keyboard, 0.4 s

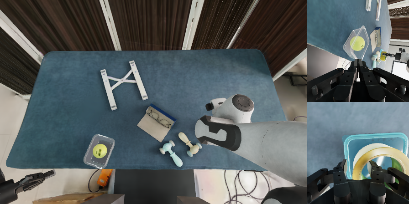R 287 826 210, 0 100 0, 99 0 17, 40. L -415 721 -2, 73 53 44, 45 -85 28, 1. Camera 870, 0 92 39, 100 0 0

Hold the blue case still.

R> a1 L> x1
